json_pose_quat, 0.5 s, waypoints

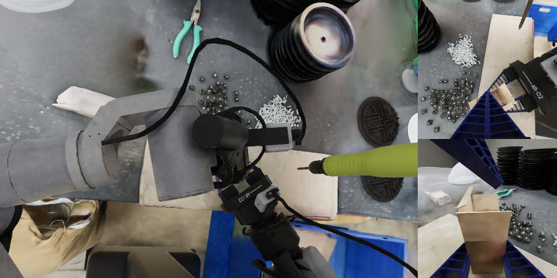R 350 -26 40, 81 57 -14, 58 -82 0, 42. L 358 -33 127, 13 -69 -71, -98 -18 -1, 2. Camera 268 233 698, 17 -31 -93, 7 -94 33
{"right": {"position": [0.350, -0.026, 0.040], "rotation": [0.200, -0.718, -0.228, -0.626], "gripper": 0.042}, "left": {"position": [0.358, -0.033, 0.127], "rotation": [0.240, 0.710, -0.594, 0.292], "gripper": 0.002}}

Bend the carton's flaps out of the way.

{"right": {"gripper": 0.037}, "left": {"position": [0.352, -0.027, 0.107], "rotation": [0.241, 0.711, -0.594, 0.290]}}
